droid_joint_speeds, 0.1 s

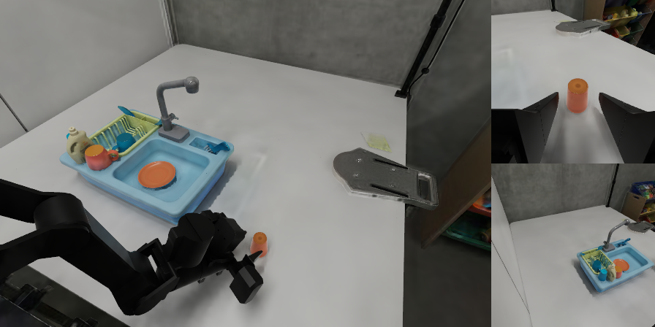R joints -30 144 60 56 0 0, 459 -264 60, 76 -44 -47, -50 -87 0, 52. Camera 206 -359 576, 65 28 -71, 40 -91 1

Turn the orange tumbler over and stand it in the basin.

[-0.01, 0.10, 0.10, -0.01, -0.02, -0.01, 0.44]
